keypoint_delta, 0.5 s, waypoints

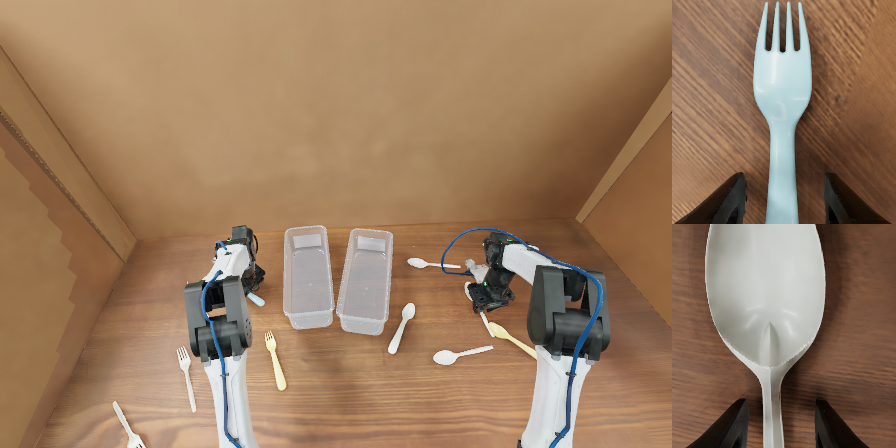R 383 829 475, 0 100 -1, 99 0 16, 32. L -301 825 549, -22 96 17, 59 -1 81, 38. Camera 843, -3 71 71, 100 4 0

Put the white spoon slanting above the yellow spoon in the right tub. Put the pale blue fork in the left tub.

R497511495504500497494501496 L501514496501503490506501499
